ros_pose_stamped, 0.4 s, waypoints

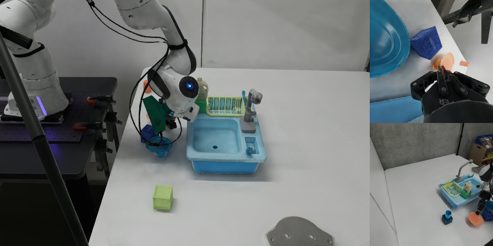R 423 58 55, -32 56 -77, -38 67 64, 8. Camera 536 -1041 846, -2 81 -59, 100 2 0
pose: {position: {x: 0.4226, y: 0.0577, z: 0.0551}, orientation: {x: 0.239, y: -0.909, z: -0.331, w: 0.087}}
gripper: {position: 0.0082}

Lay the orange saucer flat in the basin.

pose: {position: {x: 0.4224, y: 0.0563, z: 0.0923}, orientation: {x: 0.228, y: -0.912, z: -0.329, w: 0.084}}
gripper: {position: 0.0003}
